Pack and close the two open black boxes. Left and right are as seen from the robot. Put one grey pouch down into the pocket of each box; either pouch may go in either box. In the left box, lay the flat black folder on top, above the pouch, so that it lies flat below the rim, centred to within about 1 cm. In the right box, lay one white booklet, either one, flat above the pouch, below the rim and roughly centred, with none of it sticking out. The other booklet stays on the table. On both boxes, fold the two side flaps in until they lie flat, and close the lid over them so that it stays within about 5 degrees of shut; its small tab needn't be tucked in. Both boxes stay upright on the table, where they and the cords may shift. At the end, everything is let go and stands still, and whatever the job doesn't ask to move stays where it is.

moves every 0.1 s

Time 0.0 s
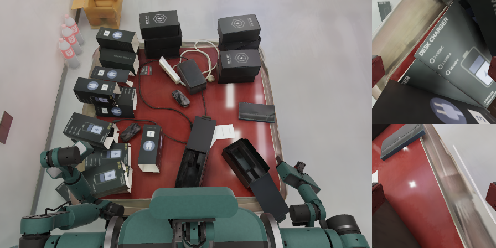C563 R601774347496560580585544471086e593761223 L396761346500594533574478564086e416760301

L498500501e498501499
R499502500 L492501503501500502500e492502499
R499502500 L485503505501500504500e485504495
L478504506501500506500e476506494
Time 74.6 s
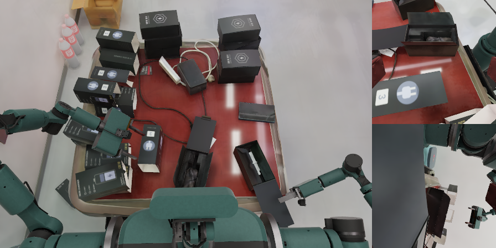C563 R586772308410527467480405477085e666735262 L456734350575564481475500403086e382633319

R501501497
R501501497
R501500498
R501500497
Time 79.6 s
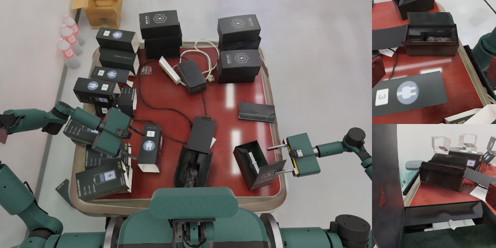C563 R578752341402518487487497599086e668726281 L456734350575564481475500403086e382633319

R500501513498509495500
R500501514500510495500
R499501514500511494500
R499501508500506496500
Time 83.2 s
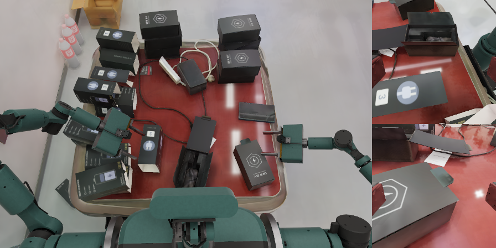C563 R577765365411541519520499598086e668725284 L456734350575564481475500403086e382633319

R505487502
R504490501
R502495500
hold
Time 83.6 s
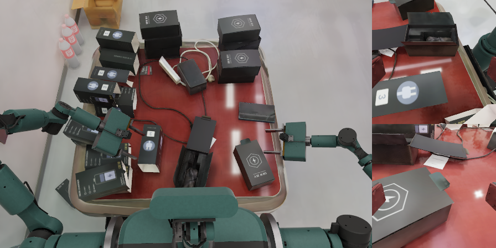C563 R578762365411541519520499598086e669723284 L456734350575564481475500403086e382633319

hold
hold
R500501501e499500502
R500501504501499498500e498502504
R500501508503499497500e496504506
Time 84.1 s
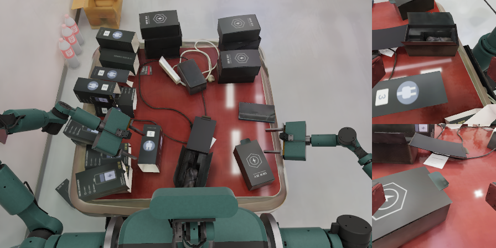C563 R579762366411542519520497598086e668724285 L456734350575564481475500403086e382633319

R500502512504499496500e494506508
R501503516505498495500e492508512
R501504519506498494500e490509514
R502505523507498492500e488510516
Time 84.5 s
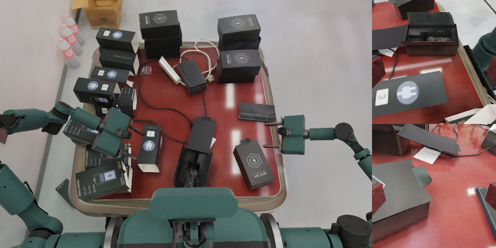C563 R579763374415548521517487598086e664727290 L456734350575564481475500403086e382633319

R503504527507498491500e485511519
R503504529507499491500e483512520
R504504532508499490500e481511521
R505504534507500489500e479511523
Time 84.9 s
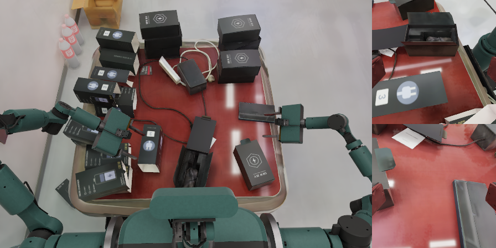C563 R581765387423558526512474596086e657732299 L456734350575564481475500403086e382633319

R506504536506501489500e476510524
R506504536506502489500e474509525
R507504536505503488500e472508524
R507504535504503488500e470507526
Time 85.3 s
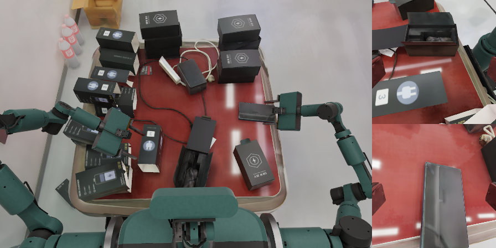C563 R584767401433567533511465593086e647736308 L456734350575564481475500403086e382633319

R508504534502504488500e468505525
R505505530501505488500e466504525
R504505527500505488500e466502523
R504505523499505488500e465500522
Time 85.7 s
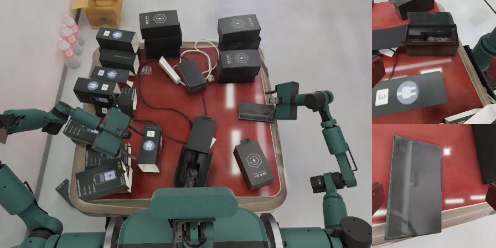C563 R588769414450577539510461592086e633737318 L456734350575564481475500403086e382633319

R502505519498505489500e464499520
R499506515496505489500e464497519
R498506512496505489500e464496517
R498506508496504489500e465496514
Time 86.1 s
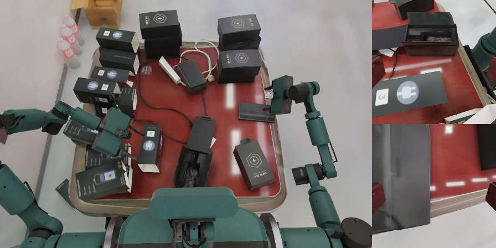C563 R589772422469587538512464593086e616736326 L456734350575564481475500403086e382633319

R495506504495504489500e466494513
R493504501495504490500e467494511
R493503499495503491500e469493509
R492503497495503491500e471493508
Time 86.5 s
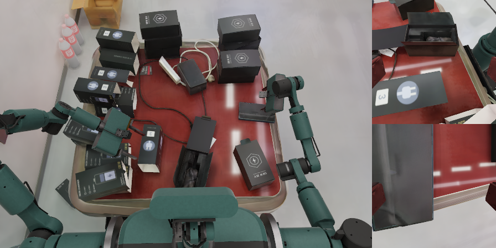C563 R587774422485593532512469594086e602734330 L456734350575564481475500403086e382633319

R492501496495502491500e473493506
R492500495496502492500e476493505
R492500495496502493500e480495503
R493500495497501494500e483494503
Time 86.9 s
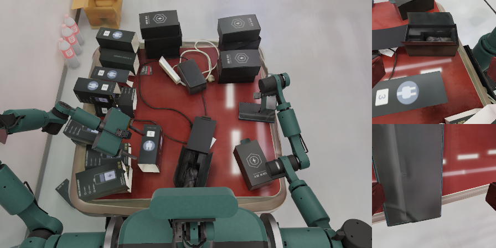C563 R584775420497596527512474596086e592731332 L456734350575564481475500403086e382633319

R495499496498500495500e486497501
R496499496498500496500e490497501
R497499498e495498501
Re498499500
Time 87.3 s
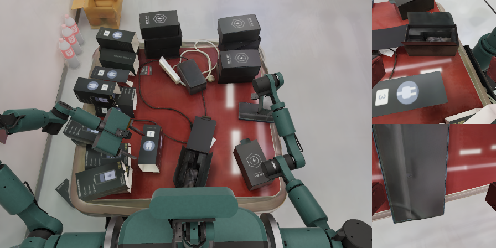C563 R583775419502597525511475596086e589731332 L456734350575564481475500403086e382633319

hold
hold
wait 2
R500506501
R501511503
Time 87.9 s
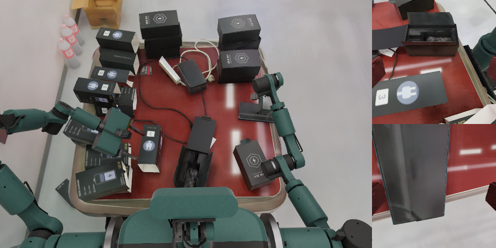C563 R583776419502597525511475596086e588731332 L456734350575564481475500403086e382633319

R502513503
R501513503
R501513503
R502513503
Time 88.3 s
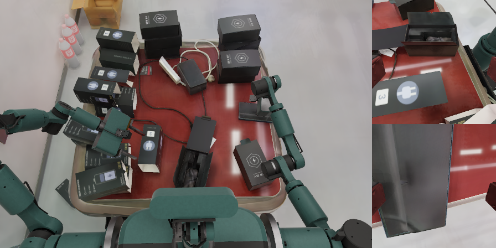C563 R583781420502597525511475596086e588731332 L456734350575564481475500403086e382633319

R502513501
R501514500
R500514500
R500511500
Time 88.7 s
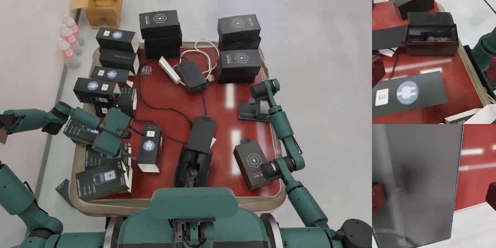C563 R583787420502597525511475596086e589732331 L456734350575564481475500403086e382633319

R500505500
Re505499501
R499502494497500500500e505499501
R499503488495500500500
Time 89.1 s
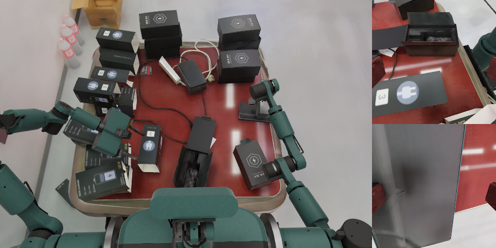C563 R583788420502597523511477597086e590732331 L456734350575564481475500403086e382633319

R499503485494500501500
R499503488495500501500
R498503488495500501500
R498503486494500501500
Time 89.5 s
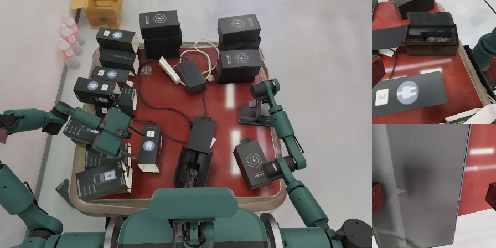C563 R583788415501599517512483598085e590732332 L456734350575564481475500403086e382633319

R498504485494500501500
R498503487495500500500
R498503487495500500500
R498503486494500501500
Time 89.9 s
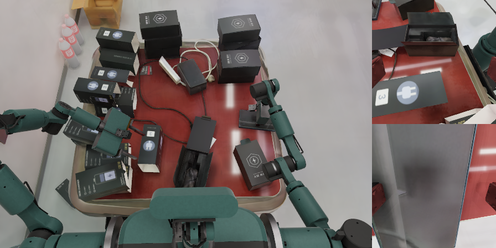C563 R582789409501600508512492599085e590732331 L456734350575564481475500403086e382633319

R498503485494500501500
R498503487495500501500
R498504487495500501500
R498503486494500501500
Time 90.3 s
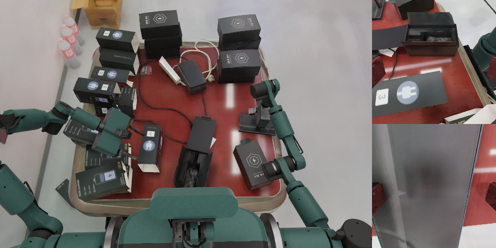C563 R582790403499600500512500599085e590732331 L456734350575564481475500403086e382633319

R497503486494500501500
R498503488495500501500
R499502493e505501500
R499501497e505501500
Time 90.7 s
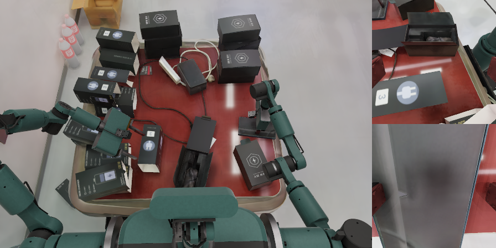C563 R581791399499600494511506599085e590732332 L456734350575564481475500403086e382633319

R500501499500500500495
R500501499500500500495
R500501499500500500489
R500501500500500500489
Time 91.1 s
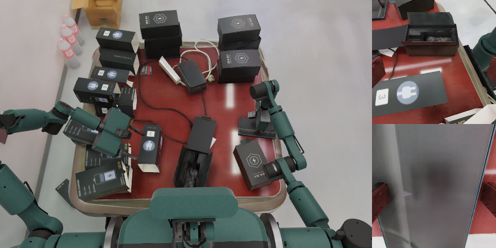C563 R581791398498600494511507599075e590732331 L456734350575564481475500403086e382633319

R500501501500500500489
R500501501500500500489
R500501500500500500489
R500501500500500500489
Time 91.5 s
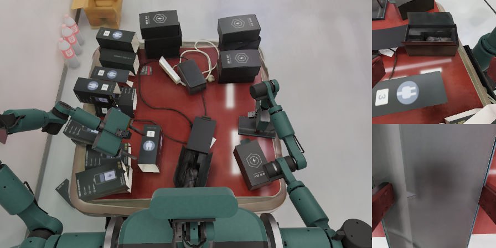C563 R580791398498600493511507599069e590732332 L456734350575564481475500403086e382633319

R500501501500500500489
R500501500500500500505
hold
hold
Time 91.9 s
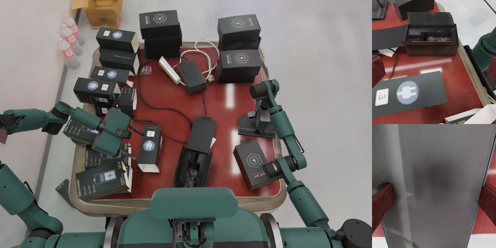C563 R580791399498600494512507599068e590732331 L456734350575564481475500403086e382633319

hold
hold
R500495500503500500500
R500489500505500499500
R500487500506500499500
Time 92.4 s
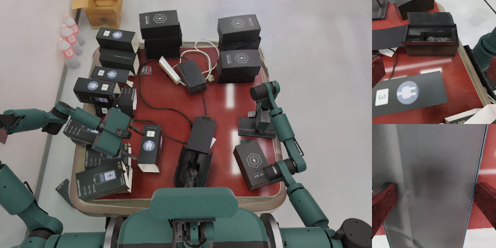C563 R580789399498600499511501599064e591735329 L456734350575564481475500403086e382633319

R500486500506500499505
R501487500506500499500
R501487500505500500505
R500492499503500500505
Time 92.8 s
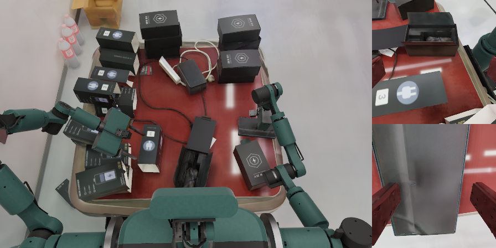C563 R580783399499600507511493599058e591739327 L456734350575564481475500403086e382633319

R500492499503500499505
R501488500503500499505
R500487500504500500505
R500487500504500500500
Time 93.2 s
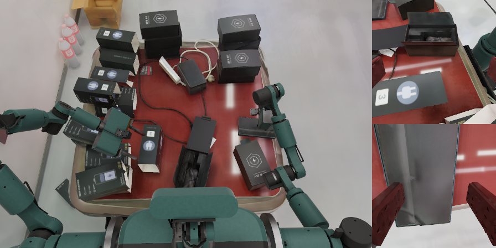C563 R580778399500599512511489599052e591740326 L456734350575564481475500403086e382633319

R500487500503500499500
R500486500504500499500
R500486499504500500500
R500491499
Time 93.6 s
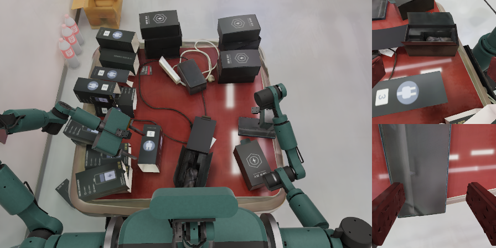C563 R580773398500599517511483598051e591741325 L456734350575564481475500403086e382633319

R500496500
hold
hold
hold
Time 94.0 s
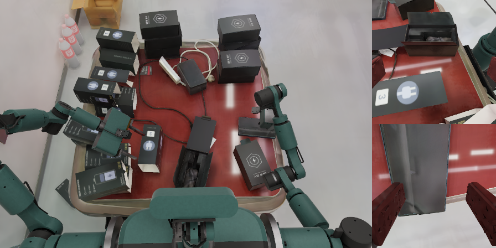C563 R581772398500599517511483598051e591740325 L456734350575564481475500403086e382633319

R500506501499500500534
R500512502497500500534
R500514502496500500519
R500513503496500501500
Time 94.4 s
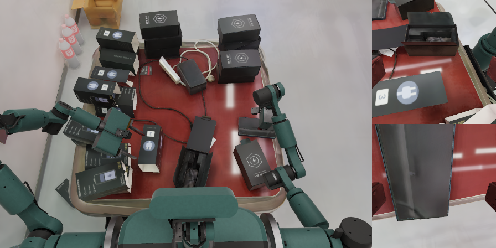C563 R581776399501599513512487598085e591740326 L456734350575564481475500403086e382633319

R500513503496500501500
R500512502496499500500
R500511502496499500500
R500511502496500501500
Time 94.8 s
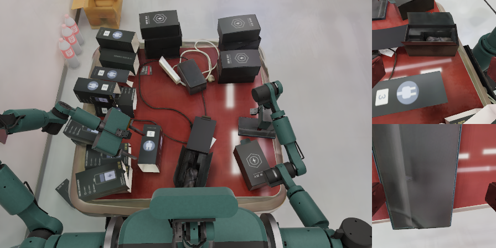C563 R581781400501600507511493599085e591737328 L456734350575564481475500403086e382633319

R500509502
R500507501
R500507500499500500500
R500507500
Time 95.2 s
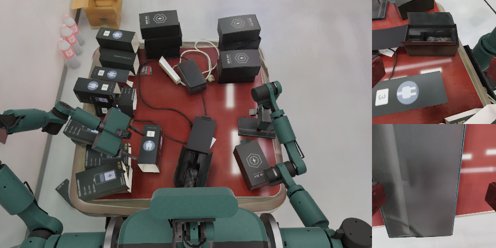C563 R581785400500600504512496599085e591737328 L456734350575564481475500403086e382633319

R500507500
R500506500
R500505500
R500505500
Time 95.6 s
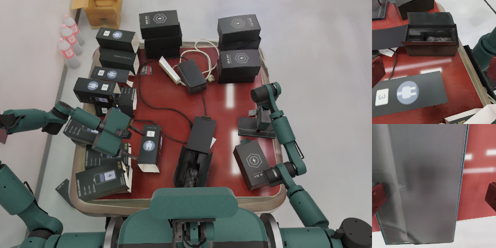C563 R581787400500600504512496599085e591737328 L456734350575564481475500403086e382633319

R500504500
R500504500
R500504500
R500503500
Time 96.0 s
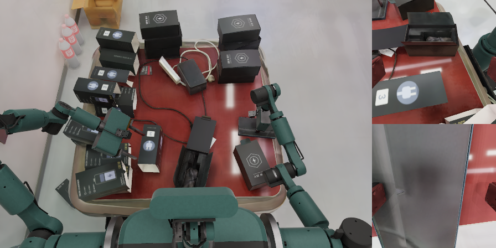C563 R581789400499600504512496599085e591738328 L456734350575564481475500403086e382633319

R500503501
R500503501
hold
hold
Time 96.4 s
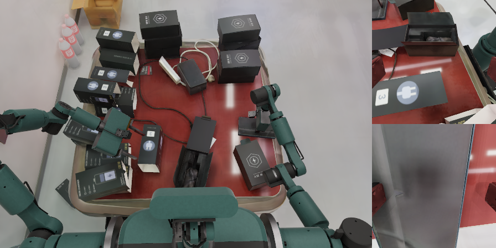C563 R581790401499600504512496599085e591737328 L456734350575564481475500403086e382633319

Re505499501
R500501499498500500500e505496503
R500502497496500500500
R499501497496500501500
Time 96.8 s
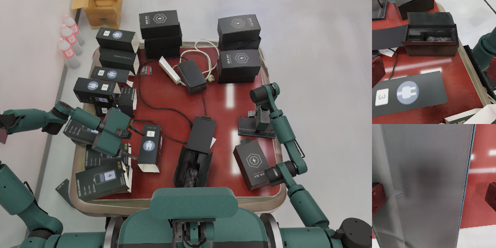C563 R581790401499600503512498599085e592736329 L456734350575564481475500403086e382633319

R500501497496500501500
R500502497496500500500
R499502497495500500500
R500501497495500501500
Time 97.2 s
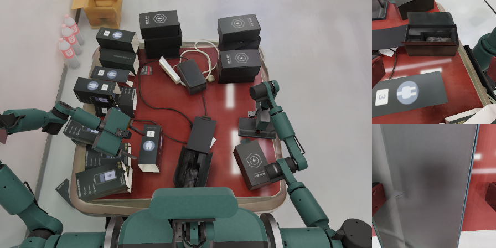C563 R581791399499600496511504599085e591733331 L456734350575564481475500403086e382633319

R500501498
hold
R500500499500500500495
R500500499500500500495
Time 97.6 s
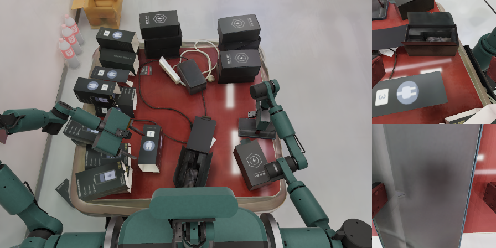C563 R580791399499600494511506599081e591732331 L456734350575564481475500403086e382633319

R500500500499501500489
R500500500500501500489
R500500500501500500489
R501501500500500500489
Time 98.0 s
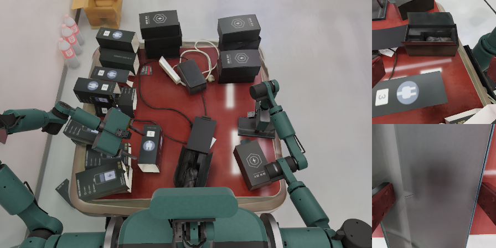C563 R580791398498600494511506599067e591732331 L456734350575564481475500403086e382633319

R501500500500500500489
R500500500500500500489
R500500500500500500489
R500500500500500500489
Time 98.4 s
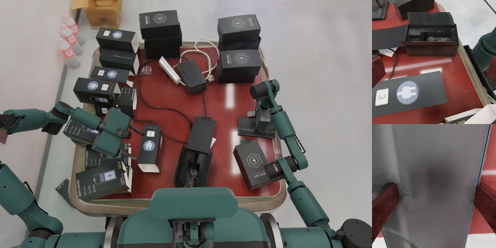C563 R580791399498600494511506599061e591732331 L456734350575564481475500403086e382633319

R500500500499500500489
R501500499499500500491
R501501499500500500492
R500501499500500500495
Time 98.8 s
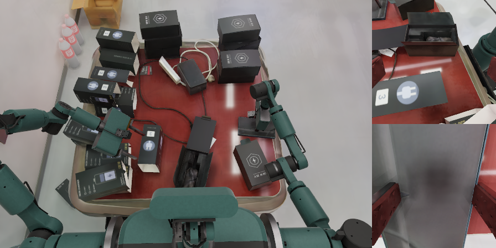C563 R580791399498600495511506599058e591732332 L456734350575564481475500403086e382633319

R500500500500500500505
hold
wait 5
R501494499501500499500
R501488499503500499500
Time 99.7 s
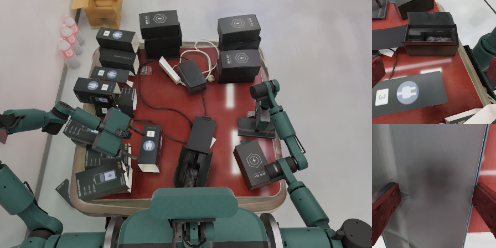C563 R580790399498600495511505599058e591732331 L456734350575564481475500403086e382633319

R500487499504500499500
R500487500504500499500
R500487500504500500500
R501486500504500500500
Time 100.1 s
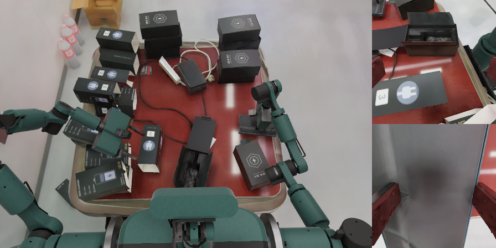C563 R580784399498600502511498599058e592735329 L456734350575564481475500403086e382633319

R501491500
R500491500
R500487499
R500486500501500499500
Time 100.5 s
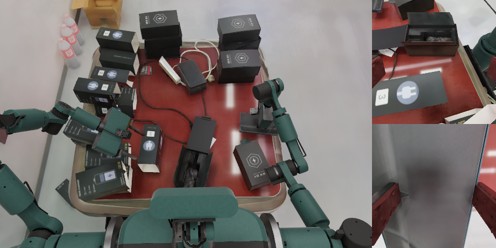C563 R580779398499600503511497599058e592735330 L456734350575564481475500403086e382633319

R500486500
R500486500
R500486500
R500491500
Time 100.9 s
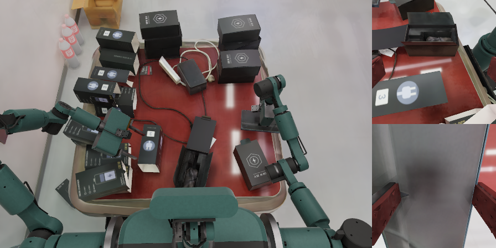C563 R581773399500600504511496599058e592733331 L456734350575564481475500403086e382633319

R500496500
hold
hold
hold
R483497500502494501500e496501498
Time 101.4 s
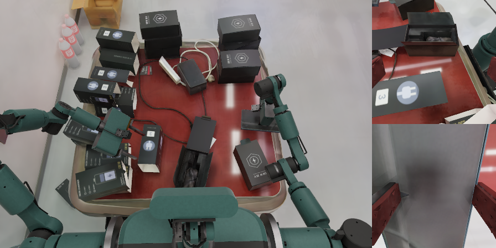C563 R581773399500600504511496599058e592733331 L456734350575564481475500403086e382633319

R440487497507478503500e483504495
R390477483513459505500e469506490
R357472458515447507500e462507485
R353472431513444507500e460505483
